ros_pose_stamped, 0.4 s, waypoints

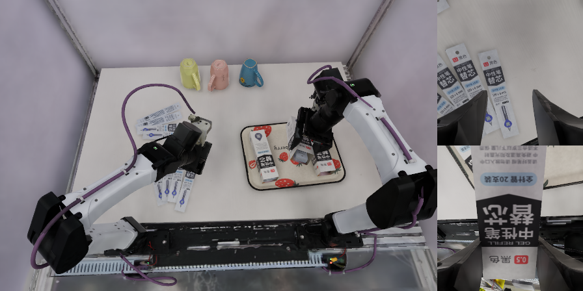R 234 -214 198, 8 20 -98, -28 -94 -21, 54. L 234 113 125, 49 -30 -82, -47 -88 4, 50. Camera -115 39 907, 46 0 -89, -3 -100 -1
right_pose: {position: {x: 0.2337, y: -0.2136, z: 0.1983}, orientation: {x: -0.984, y: 0.143, z: -0.025, w: 0.104}}
right_gripper: {position: 0.0545}
left_pose: {position: {x: 0.2339, y: 0.1130, z: 0.1247}, orientation: {x: 0.927, y: -0.225, z: 0.287, w: 0.091}}
left_gripper: {position: 0.0497}

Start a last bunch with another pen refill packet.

right_pose: {position: {x: 0.2551, y: -0.2419, z: 0.1444}, orientation: {x: -0.981, y: 0.055, z: -0.182, w: 0.036}}
right_gripper: {position: 0.0439}
left_pose: {position: {x: 0.2120, y: 0.1427, z: 0.0671}, orientation: {x: 0.966, y: -0.164, z: 0.198, w: 0.002}}
